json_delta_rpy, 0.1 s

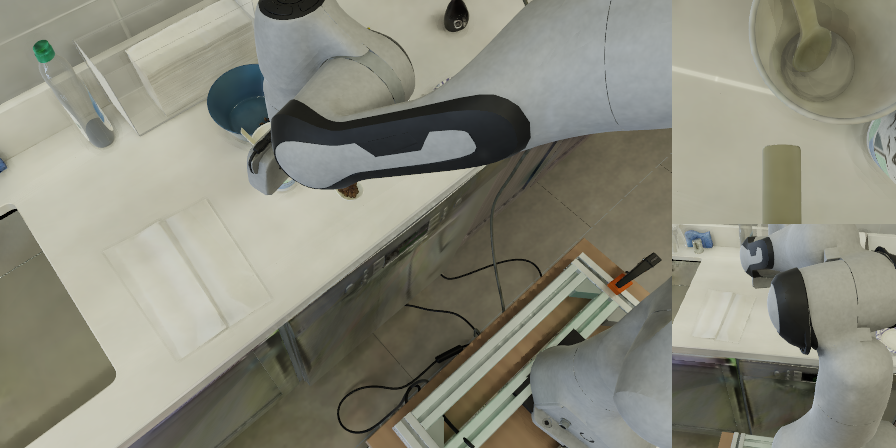R 516 163 175, 0 0 -100, 23 -97 0, 10. Camera 173 396 780, 34 -29 -89, -64 -77 1

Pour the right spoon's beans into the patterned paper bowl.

{"arm": {"position": {"x": 1.1, "y": -8.9, "z": 0.5}, "rotation": {"roll": 0.0, "pitch": 0.1, "yaw": 0.5}, "grip": 0.08}}
